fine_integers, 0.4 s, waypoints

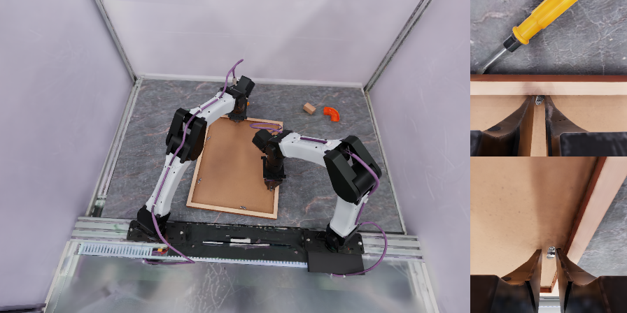R 200 -93 24, -1 -1 -100, 3 -100 1, 15. L 504 50 30, 49 -3 -87, -6 -100 0, 11. Camera -166 33 910, 48 2 -88, 6 -100 1
20004,-9282,2400,31269,458,-218,1500,50354,5010,3014,30168,-945,7964,1068

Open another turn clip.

19742,-9384,2374,31083,1255,-232,1403,48772,7377,2783,30705,-85,7037,0
